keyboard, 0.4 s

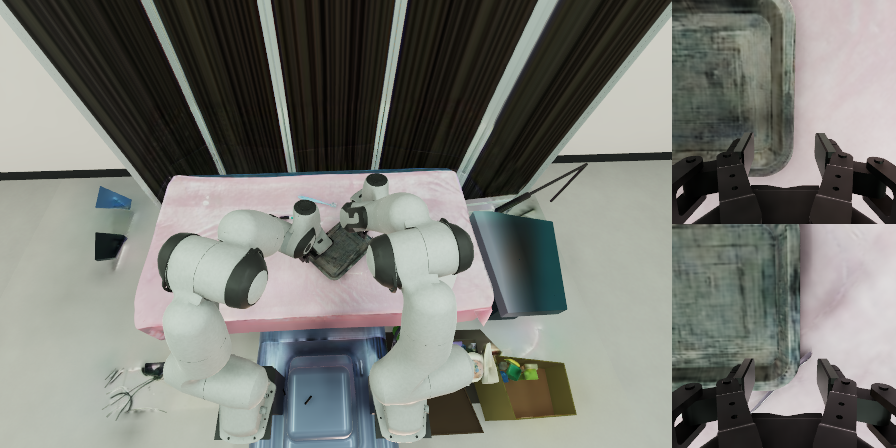R 131 1136 670, 0 100 -1, 72 0 69, 48. L -96 1140 567, 0 100 0, -71 0 -71, 48. Camera 1213, 0 85 53, 100 0 0

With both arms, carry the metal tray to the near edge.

L> f1 w1
